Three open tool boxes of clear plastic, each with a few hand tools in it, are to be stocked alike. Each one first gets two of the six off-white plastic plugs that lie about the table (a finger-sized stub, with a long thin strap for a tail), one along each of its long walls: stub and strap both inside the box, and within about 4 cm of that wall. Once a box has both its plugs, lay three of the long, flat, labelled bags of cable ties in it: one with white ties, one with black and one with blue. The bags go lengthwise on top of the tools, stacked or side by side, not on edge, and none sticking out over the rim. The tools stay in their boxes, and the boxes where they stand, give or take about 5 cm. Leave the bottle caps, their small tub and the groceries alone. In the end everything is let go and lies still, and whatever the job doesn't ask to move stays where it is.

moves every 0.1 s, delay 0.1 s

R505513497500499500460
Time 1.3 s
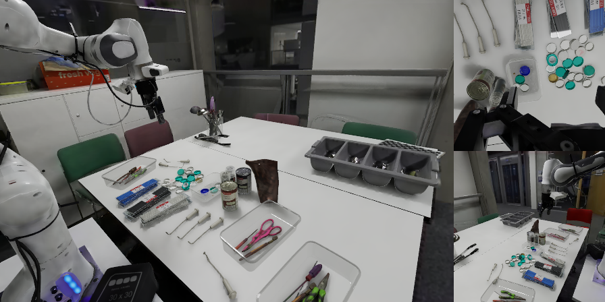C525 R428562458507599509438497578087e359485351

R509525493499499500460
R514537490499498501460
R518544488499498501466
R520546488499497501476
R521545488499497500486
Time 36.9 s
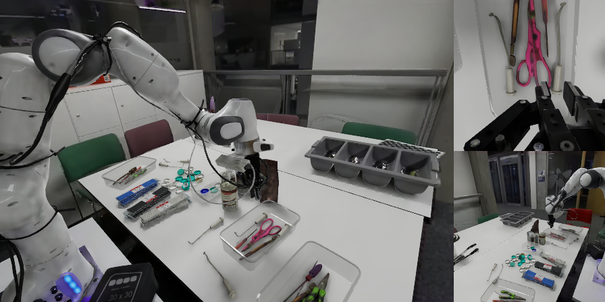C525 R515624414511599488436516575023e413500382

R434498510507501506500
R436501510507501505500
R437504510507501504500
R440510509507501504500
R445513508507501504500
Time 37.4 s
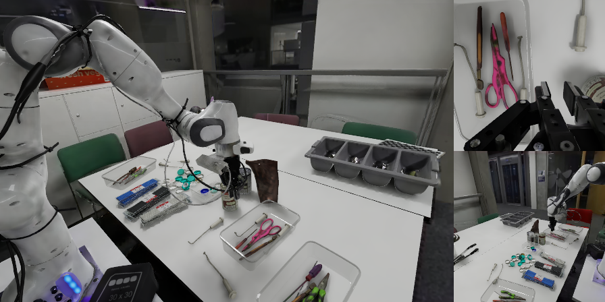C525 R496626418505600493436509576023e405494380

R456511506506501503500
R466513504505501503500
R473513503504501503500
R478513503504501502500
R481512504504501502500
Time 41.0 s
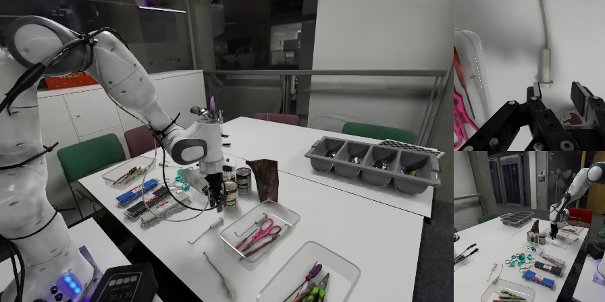C525 R479639420500600500437500577040e405494380

R499513497
R500514498
R500515498
R501516499
R501517499
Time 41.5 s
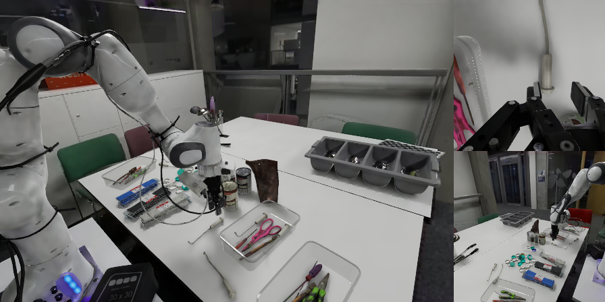C525 R478641419500600500437500577040e405494381

R501517499
R501518499
R501517499
R501516500
R501516500
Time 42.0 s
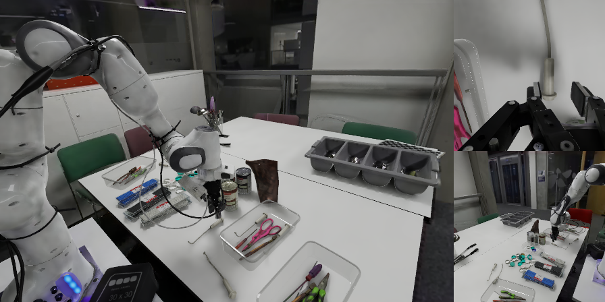C525 R478645418500600500437500578040e407496382

R501516500
R501517500
R502517500
R502518500
R502518500
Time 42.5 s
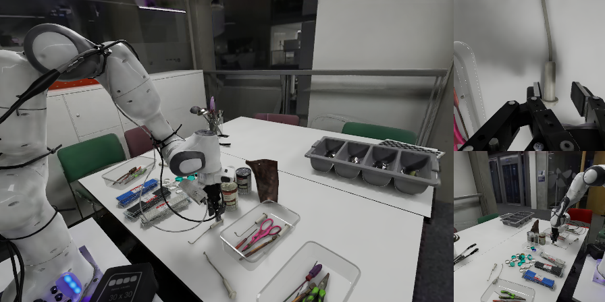C525 R477648418500600500437500578040e409497383

R502516501
R503514501
R503512501
R503512502
R504513502
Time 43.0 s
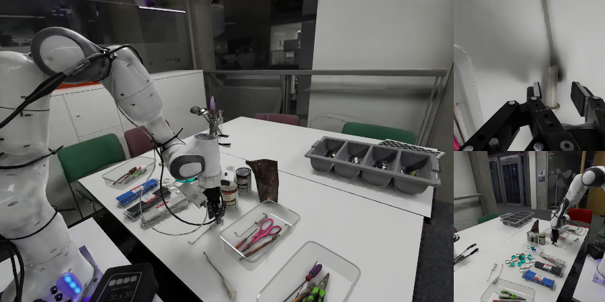C525 R477651418500600500437500578040e411499384

R504514502
R504514502
R504513502
R504510502
R505509502
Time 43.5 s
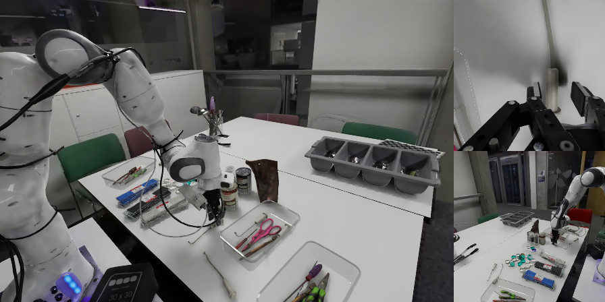C525 R477653418500600500437500578040e412500385

R505508502
R505507502
R505507502
R504505502
R503503501
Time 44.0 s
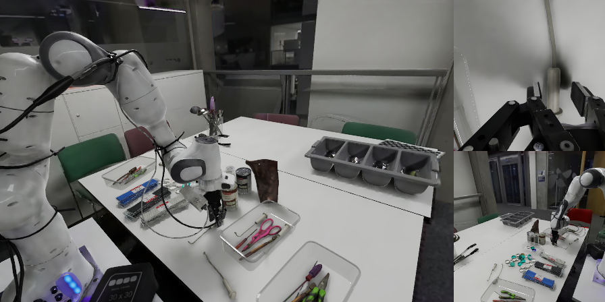C525 R477655418500600500437500577040e413500385

R501501501
hold
hold
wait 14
R498500499
R498500499
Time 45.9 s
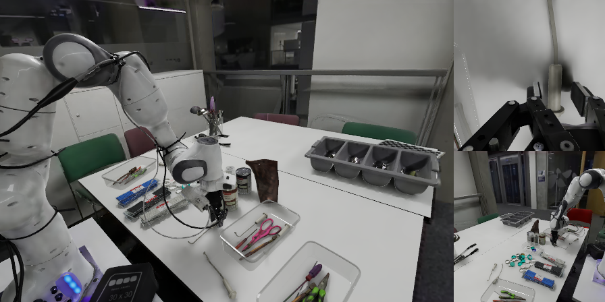C525 R478655419500600500436500577040e414501386

hold
hold
hold
R500500500500500500460
R500500500500500500460
R500500500500500500463
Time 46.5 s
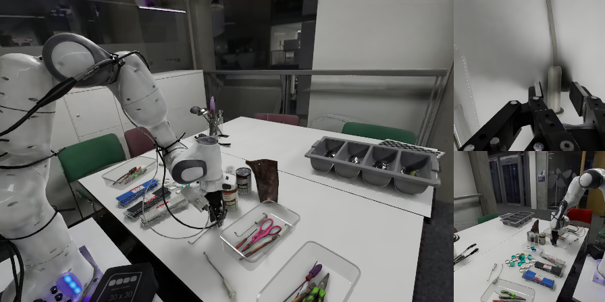C525 R478655418500600500436500577032e414501386

R500500500500500500473
R500500500500500500484
R500499500500500500486
R501484500500500500486
R501468499500500499486
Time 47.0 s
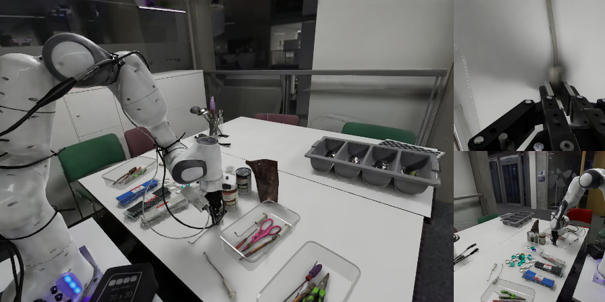C525 R478655418500600500436500577014e413500385

R506454494499500499490
R509445488498500499490
R516448480496499499490
R522455474495498499490
R527467470495498499490
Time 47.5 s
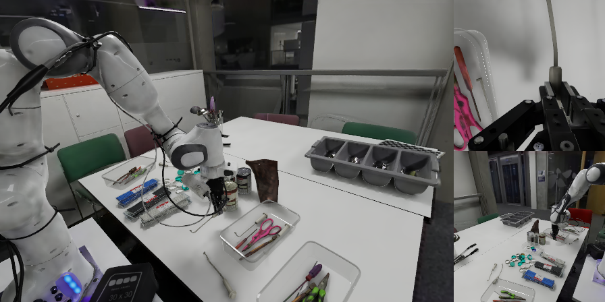C525 R482640417502600501437501578014e406495380

R533476468495498499490
R538484467495498499490
R542488467494498499490
R544492467494498499490
R545495467493498499490
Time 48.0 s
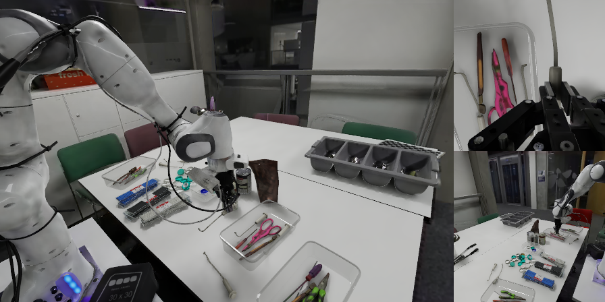C525 R493630406505600499437504578014e404492375

R547500467493497499490
R548504467493497499490
R549506466493498499490
R549507466493498499490
R549507466493498499490
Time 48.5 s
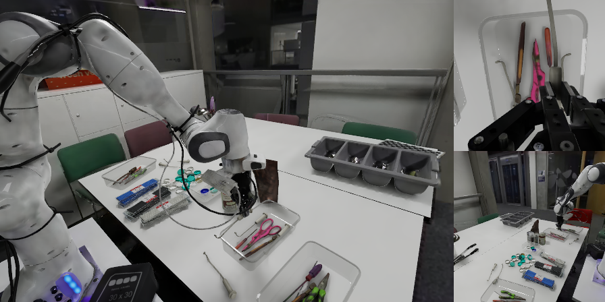C525 R507627395508600496437509577014e408494374

R550507466493497499490
R550507466493497499490
R550507466493498499490
R550508466492498500490
R550508465492498500490
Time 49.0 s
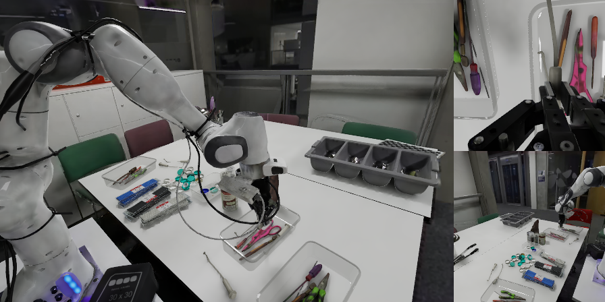C525 R521627384511599492437513577014e416499374

R550508465492498499490
R550508465493498499490
R550509465493497499490
R550509465493497500490
R550510465493498500490
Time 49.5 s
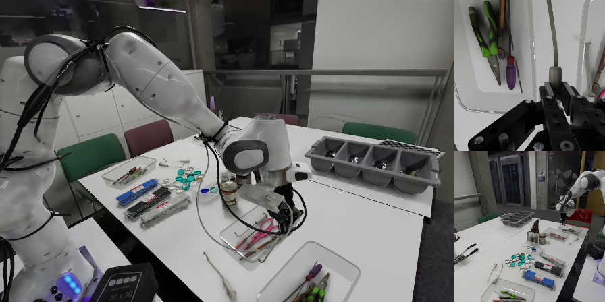C525 R536627373514598489437518576014e424505373

R551511465493498500490
R550512467493498500490
R546513470494498500490
R539512475494498500490
R534513479495498500490
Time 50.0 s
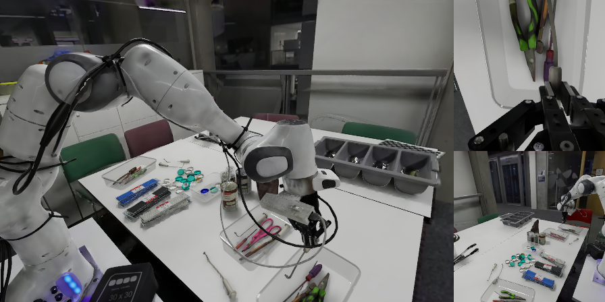C525 R550628362516598486437522575014e432513370

R529512483495498501490
R526512485495498501490
R523511487496498501490
R520511488496499501490
R516510490496499501490
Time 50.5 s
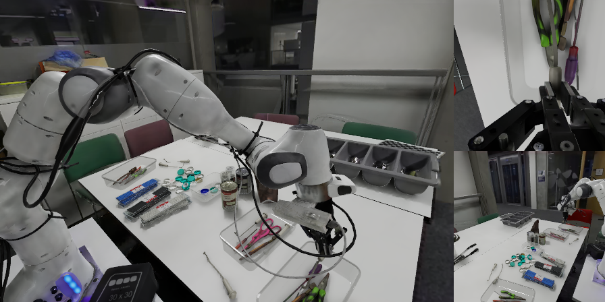C525 R557630357518597484437524574014e437518369

R515511492496499501490
R514511492496498501490
R514512492496498501490
R513513491496498501490
R511511492497499501490
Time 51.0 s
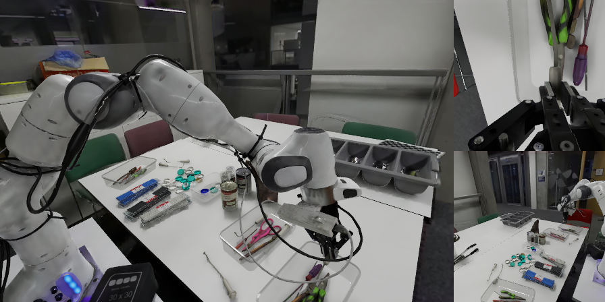C525 R560632355518597483437524574014e439521369

R510510493497499501490
R509508495497499501490
R508507496497499501490
R508507497497498501490
R507507497497498501490
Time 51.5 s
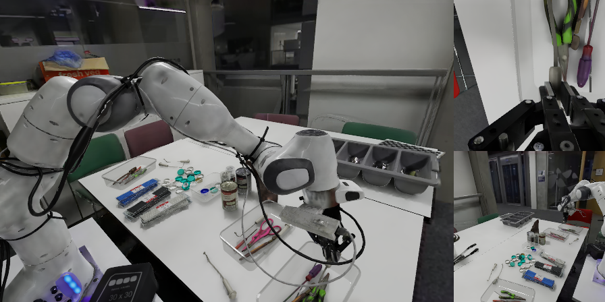C525 R560633354518597483437525574014e440523368

R507506497497499501490
R505504496
R504501497
R502499497
R500498498
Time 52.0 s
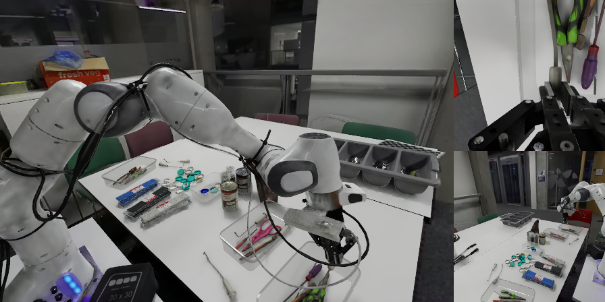C525 R562635354517597481436526572014e442525368

R499498499
R498499500
R498499501
R498499501
R498499501
R498499501
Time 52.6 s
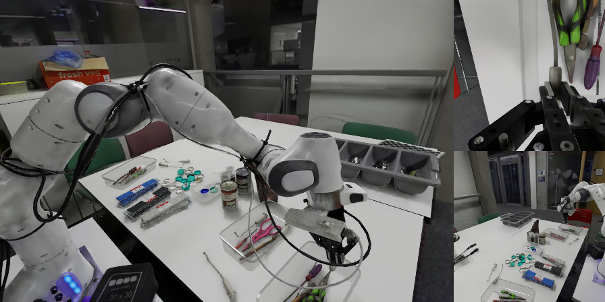C525 R563634353517597481436526572014e442526368

R498499501
R498499501
R498499501
R498499501
R498499501
R498499501
R498499501
R498499501
R501512498
R503522495
R504524494500501500490
R507529493
R511529493
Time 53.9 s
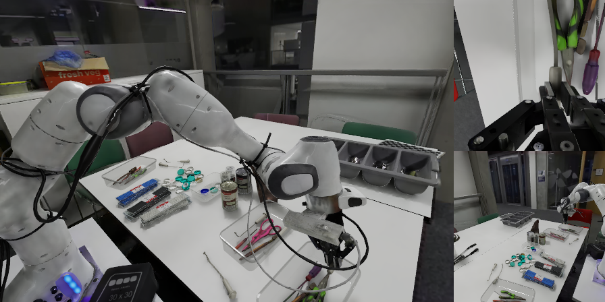C525 R561638353516597480436525573014e442527368

R514527493
R517524494
R517520495501500497490
R517517497501500497490
R517516497501500497490
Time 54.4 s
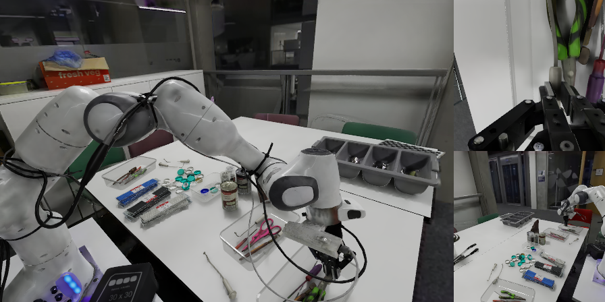C525 R561645351514597479436525573014e444531368

R516514498501499497490
R516514498502499497490
R516514498502499497490
R515514498502499496490
R515514498502499496490
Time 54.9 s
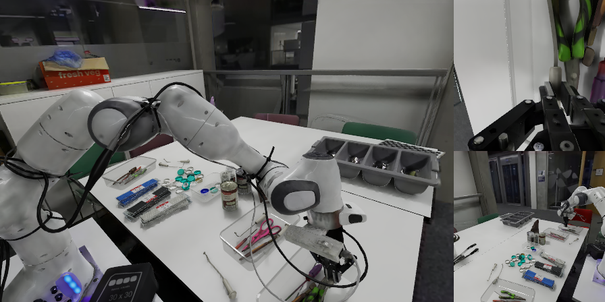C525 R561648350514597479436525573014e445533368

R514512499502499497490
R514510500502499497490
R514508500502499497490
R514507500501499497490
R513507500501499497490
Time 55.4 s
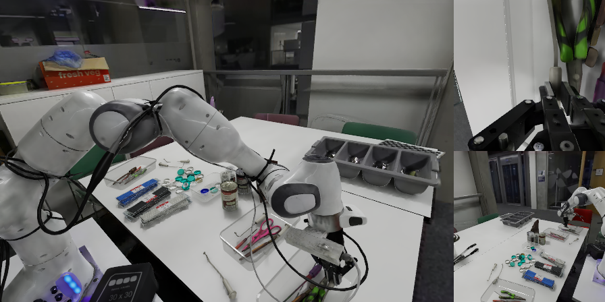C525 R562649350514597479436525573014e446535368

R513507499501499497490
R511507499
R508506499
R505503500
R502500501
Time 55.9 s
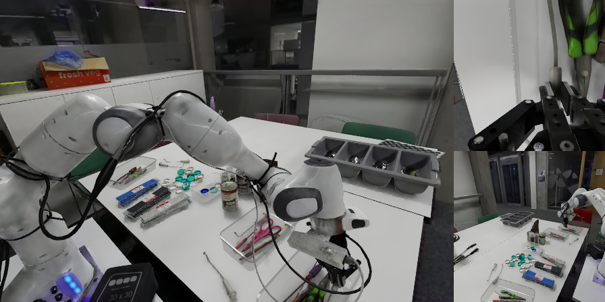C525 R565651350517596480437526573014e447537367

R500498502
R499498502
R498499501
R498499501
R497499501
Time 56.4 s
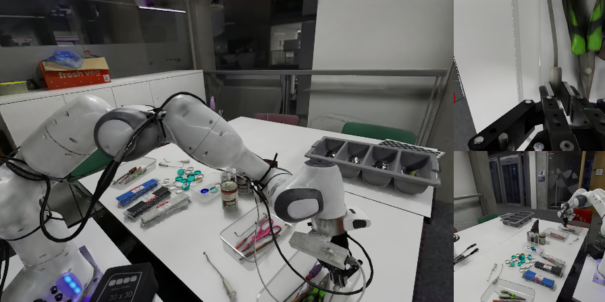C525 R566651350517596480436527573014e447538367

R497499501
R497499501
R497499500
R497499500
R497499500
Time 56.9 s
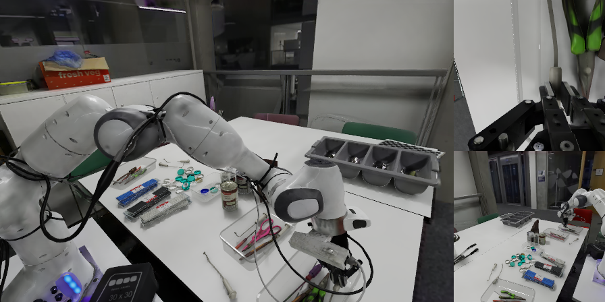C525 R566651350517597480436526573014e447538367

R497499500
R497499500
R497499500
R498499500
R498499500
R499498500
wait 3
R499501500500500500514
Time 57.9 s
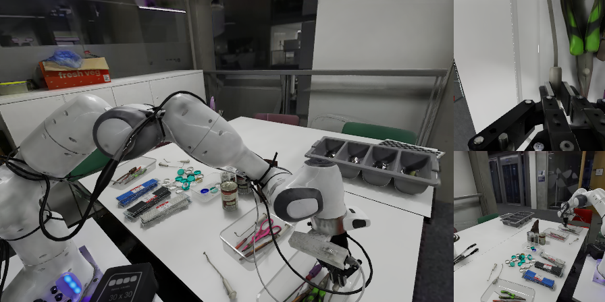C525 R565651350517597480436526573014e447537367

R499501500500501500509
R500500500500501500509
hold
R498484502
R496469504
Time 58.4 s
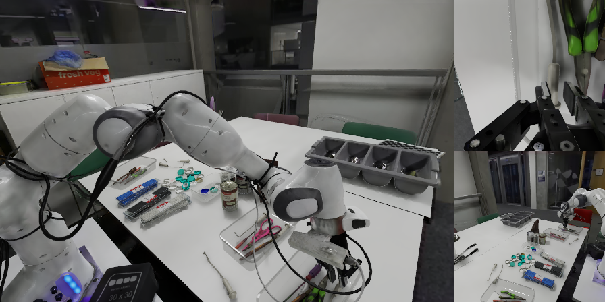C525 R565650350517597481436526573023e447536367

R488454506501509501500
R480445507502517503500
R470449507503523503500
R464456506503526503500
R457467503503528503500
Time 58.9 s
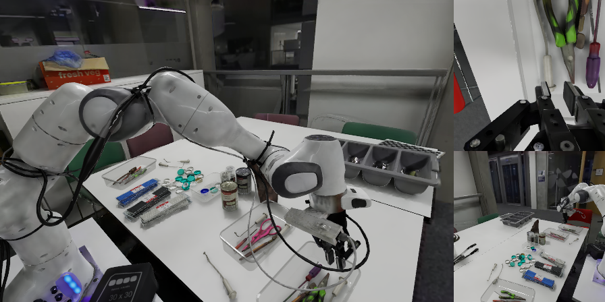C525 R562634353514597481447524582023e442527369

R452475501503529503500
R450482499503529502500
R449486499503530502500
R448489498503530502500
R449491498503530501500
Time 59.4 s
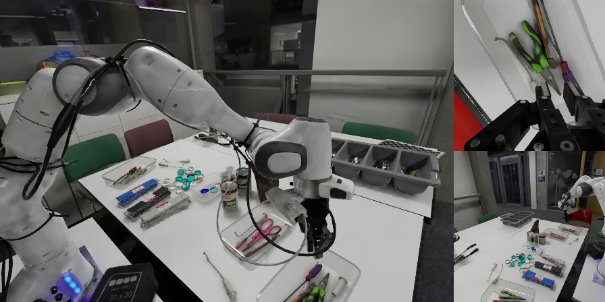C525 R546626353505598482478518596023e433514371

R450492498504530501500
R450494498504530500500
R451495498504530500500
R452496498503530499500
R454498499503530498500
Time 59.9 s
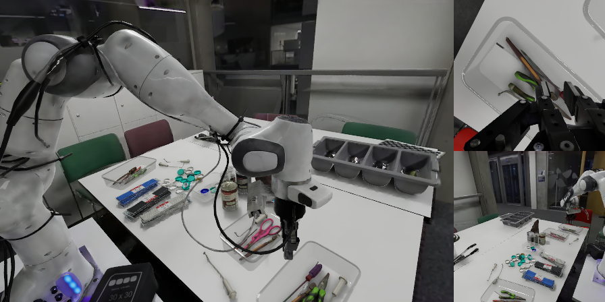C525 R528624353497599487513513598023e424505371

R456499499503530497500
R457502499503529497500
R457503498503529496500
R458507498502530496500
R458509498502530496500
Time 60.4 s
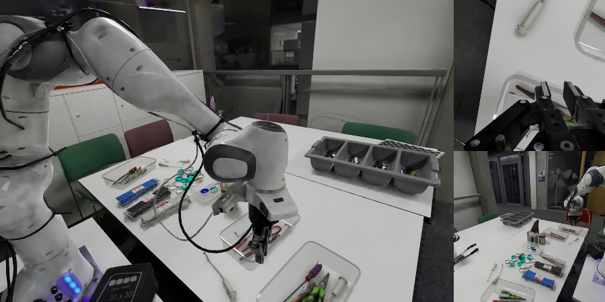C525 R511626352494600493547509588023e415497369

R460515499502530495500
R463520499502529495500
R475514499501521496500
R482517499501518496500
R490518499501517496500
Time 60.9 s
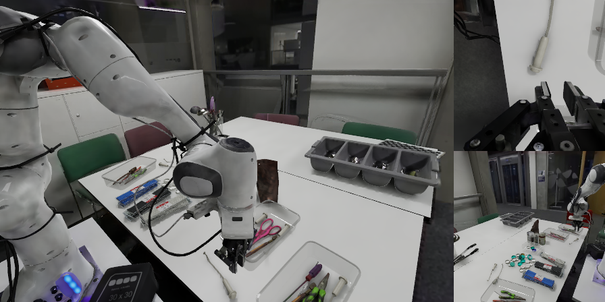C525 R496633351495600498573505568023e409493367

R493519499500517496500
R497514499500513497500
R502514499499510497500
R506515499499509497500
R507516499499509498500
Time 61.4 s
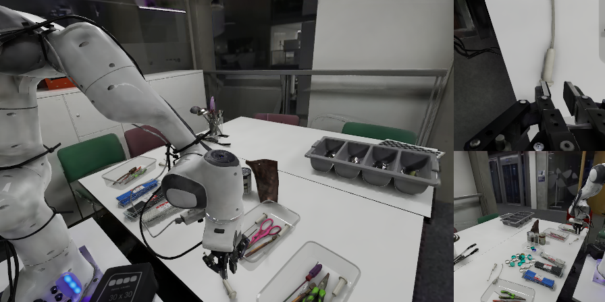C525 R491638351498600501583502556023e409493367

R508516499498508498500
R509516498498507498500
R509514498498506498500
R510514498499506498500
R510514498499506499500
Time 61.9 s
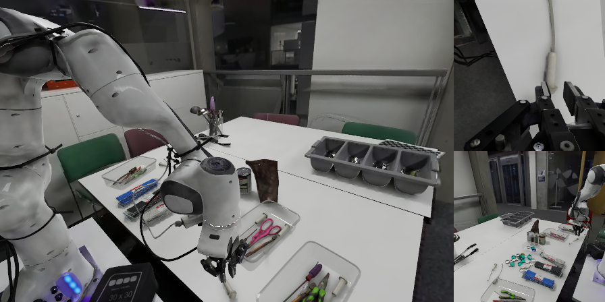C525 R490643352499600501587501549023e411495369

R510511497499505499500
R511509497498503499500
R512506496498503499500
R512505497498502498500
R512504497
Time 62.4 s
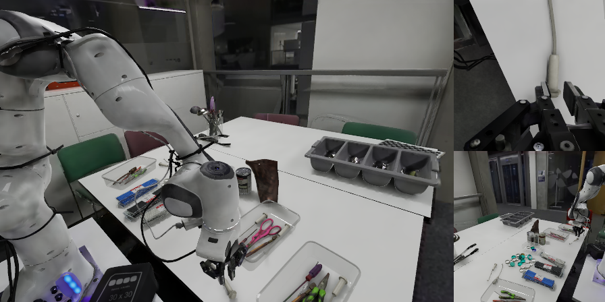C525 R489645352499600501588501547023e413496370

R512504497
R510504497
R508503497
R506502498
R504500499
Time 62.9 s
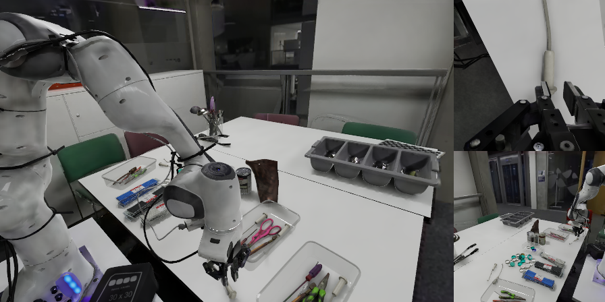C525 R492646351500600500589500545023e414497370

R502499500
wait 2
R498499500
R498499500
R498499500
R498499500
R498499500
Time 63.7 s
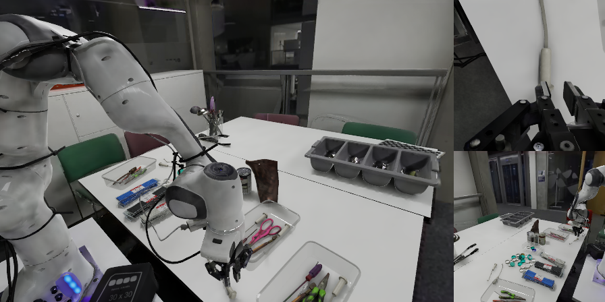C525 R493646351501600499589500545023e415497370

R498499500
R498499500
R498499500
R498499500
R498499500
R498499500
R498499500
R498499500
R497501502501500501517
R496503503501500501517
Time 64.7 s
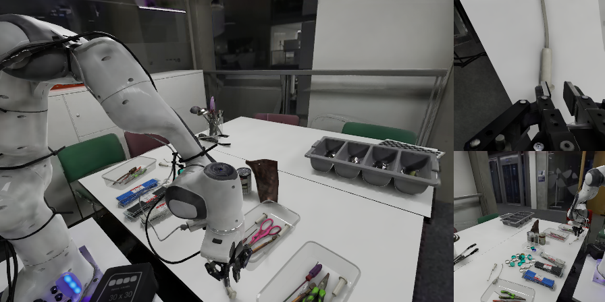C525 R492646351500600499589500546024e415497370

R495505504501500500514
R494506506
R495507507
R496508507
R498507506
